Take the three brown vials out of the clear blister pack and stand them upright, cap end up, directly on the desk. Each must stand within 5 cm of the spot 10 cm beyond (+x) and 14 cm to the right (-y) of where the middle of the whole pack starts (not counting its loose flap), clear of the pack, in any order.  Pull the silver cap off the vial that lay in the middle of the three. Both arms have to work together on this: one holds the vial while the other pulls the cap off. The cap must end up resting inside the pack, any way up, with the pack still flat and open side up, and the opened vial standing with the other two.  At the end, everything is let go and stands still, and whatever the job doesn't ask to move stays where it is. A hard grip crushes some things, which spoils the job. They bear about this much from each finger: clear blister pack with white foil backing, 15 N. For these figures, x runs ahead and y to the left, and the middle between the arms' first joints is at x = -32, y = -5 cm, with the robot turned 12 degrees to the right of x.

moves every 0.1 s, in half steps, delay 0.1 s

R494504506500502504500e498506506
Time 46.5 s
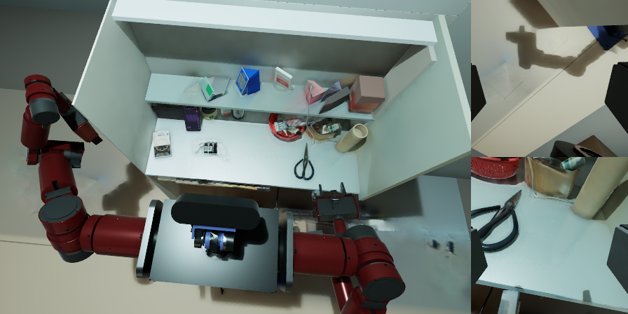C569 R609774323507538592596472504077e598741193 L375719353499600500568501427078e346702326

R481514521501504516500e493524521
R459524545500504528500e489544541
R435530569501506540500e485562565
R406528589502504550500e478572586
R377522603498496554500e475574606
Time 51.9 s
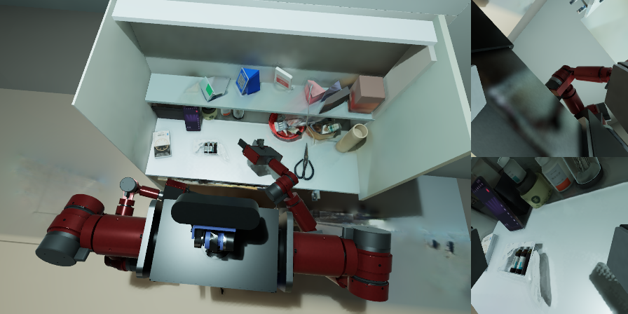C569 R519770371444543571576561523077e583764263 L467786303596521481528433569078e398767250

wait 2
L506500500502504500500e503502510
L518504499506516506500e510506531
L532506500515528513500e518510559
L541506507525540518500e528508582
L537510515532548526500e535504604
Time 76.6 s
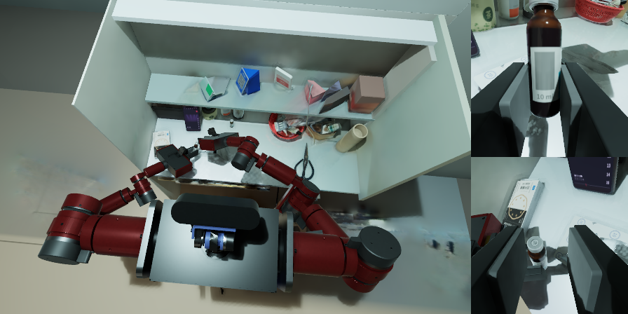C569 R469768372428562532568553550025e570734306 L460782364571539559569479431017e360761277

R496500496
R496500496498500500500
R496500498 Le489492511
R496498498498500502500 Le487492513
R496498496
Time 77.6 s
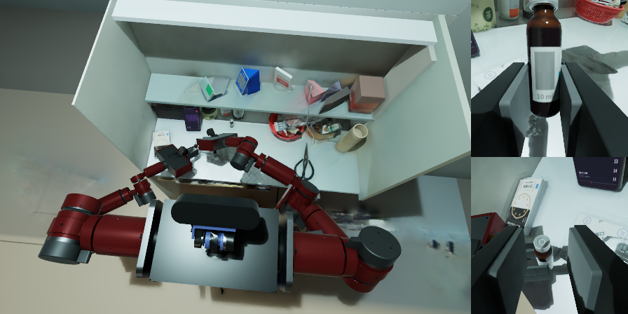C569 R467768371428562531568555549025e569734306 L460782364571539559569479431017e358760278

hold
hold
R490504503500498500500
R482508503
R486506501502498498500
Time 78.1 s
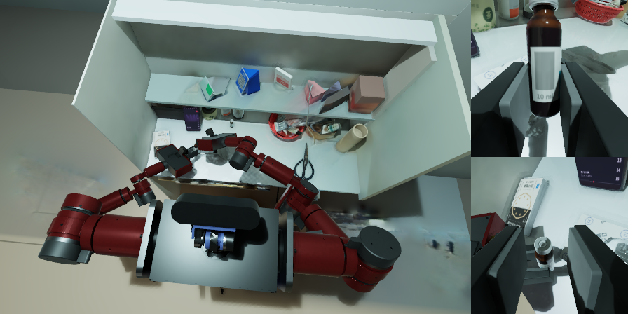C569 R466769371428562530568555549025e568734306 L460782364571539559569479431017e358760279

R488506501
R488506503
R490506503
R490506503
R490508503e492484507
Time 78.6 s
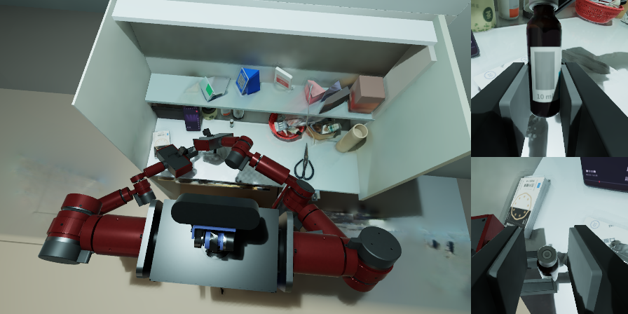C569 R463771372428562530568554550025e564731306 L460782364571539559569479431017e358760279

R492506503e497484508
R496506506
R494506504
R496502502
hold
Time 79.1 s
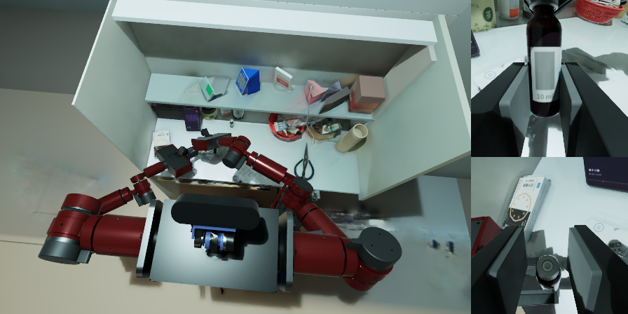C569 R461772372428562530568554550025e563729306 L460782364571539559569479431017e358760279

R500500500500498500484
R500500500500498500484
R500500502500500500495
hold
hold
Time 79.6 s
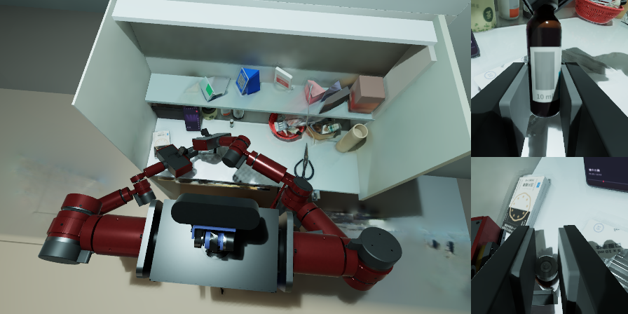C569 R461772372428563530567554550013e562728306 L460782364571539559569479431017e358760279

hold
R502496502500500500506
R502494504
R502490506
R505488508
R505486508
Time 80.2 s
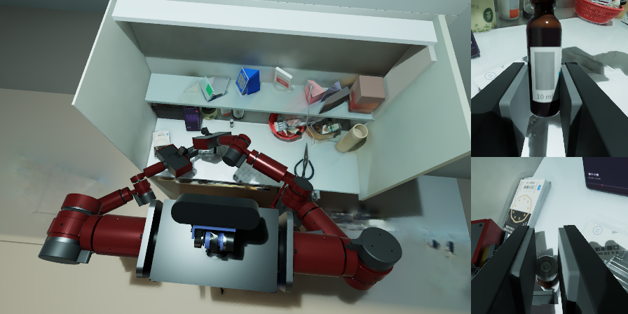C569 R461770373428562529567554550013e563727307 L460782364571539559569479431017e358760279

R507486510
R505492508e507488512
R502498504e507492508
R504502504
hold
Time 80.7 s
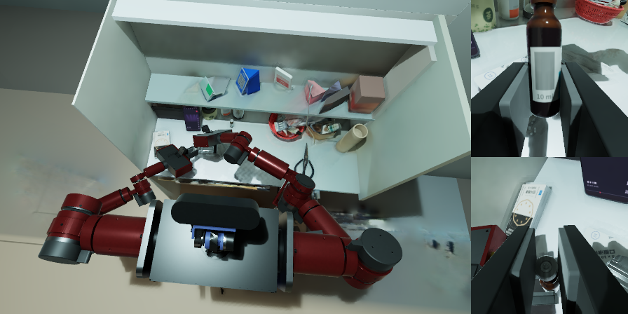C569 R462768375428562529567554550013e564726309 L460782364571539559569479431017e358760279

hold
R508494499
R514486499
R518500503508500495500
R521514507516498493500
R519522507516496493500
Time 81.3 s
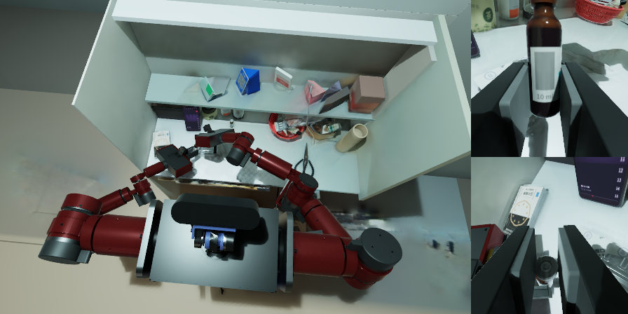C569 R465767375429563532568550553013e567727310 L460782364571539559569479431017e358760279

R519524509516498493500
R517524507514498493500
R516526505512498493500
R516524505514498493500
R514526503513498491500
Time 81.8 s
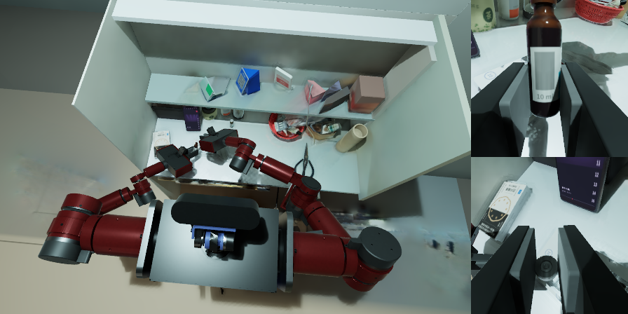C569 R470773377432562540570536562013e571733308 L460782364571539559569479431017e358760279

R512528501515498491500
R510528499516496493500
R508530495516496493500
R506528496515498491500
R501530492513498491500
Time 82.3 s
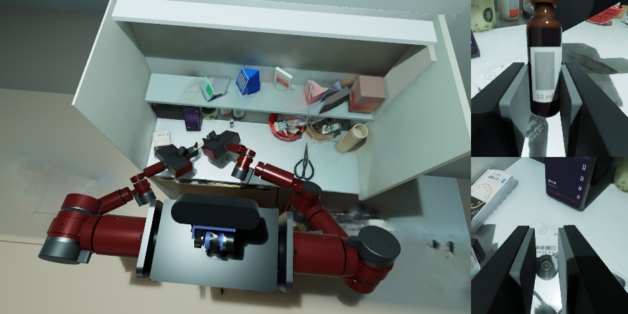C569 R472780377436560548570520568013e573738304 L460782364571539559569479431017e358760279

R497528490516496493500
R495528488516496493500
R497528488515498491500
R495528490517498491500
R491528491518496493500
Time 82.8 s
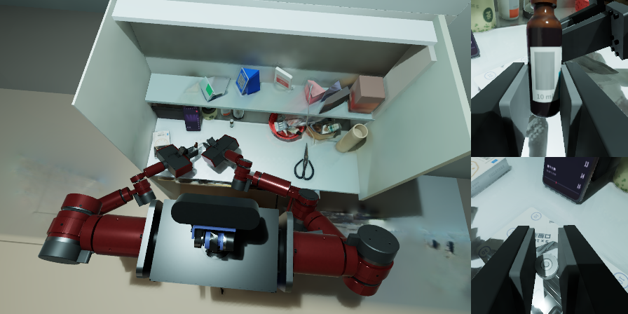C569 R471786376439557555569505572013e571742300 L460782364571539559569479431017e358760279

R490528495508498495500
R490528499
R486522507
R485520511
R490512507
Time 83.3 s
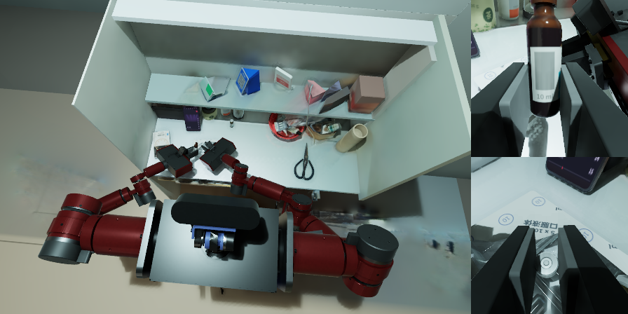C569 R469793376440556557569499573013e566743295 L460782364571539559569479431017e358760279

R496508500
R500506498
hold
R500500500500500500514
R500500502500500500507
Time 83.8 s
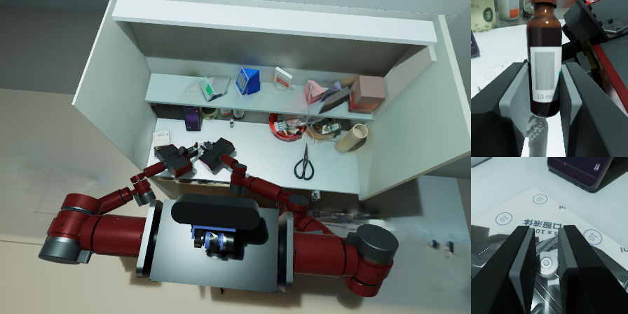C569 R468795376440555557569499573022e563742294 L460782364571539559569479431017e358760279

hold
hold
hold
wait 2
R500488498
R500476498
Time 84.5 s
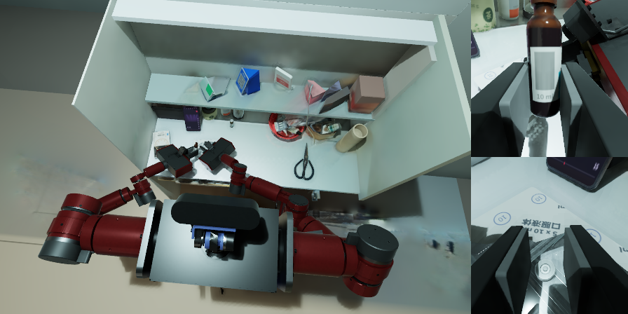C569 R467794376440556557568499573020e564742295 L460782364571539559569479431017e358760279

R506476494
R509480489
R509484485492502505509
R509484481485504509509e532498522
R511484481484502507500e534498522
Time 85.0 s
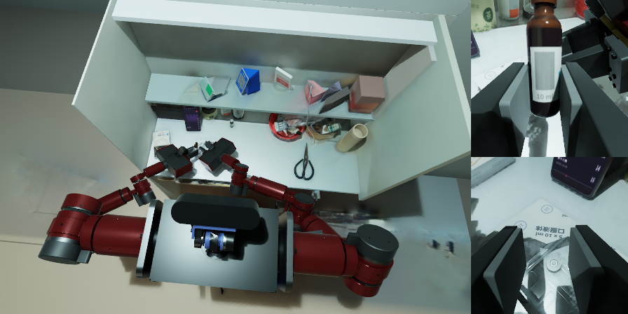C569 R469788372439557555570506572029e570743297 L460782364571539559569479431017e358760279

R515486485486502505500
R511484483486504507500
R511484481488502507500
R509484481486502507500
R509484483484504507500
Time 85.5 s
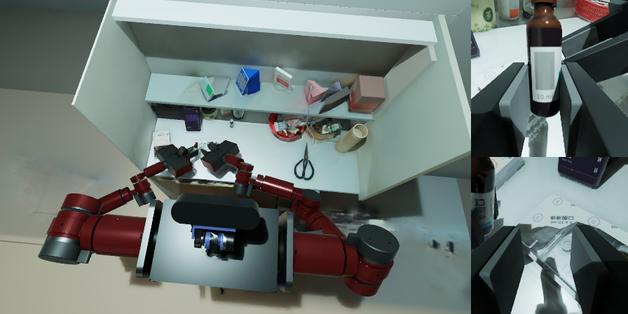C569 R472784367437560548570519569029e576743300 L460782364571539559569479431017e358760279

R503478486483504509500
R499476488481504509500
R492474497481504509500
R486474501481502511500
R484476505485502509500
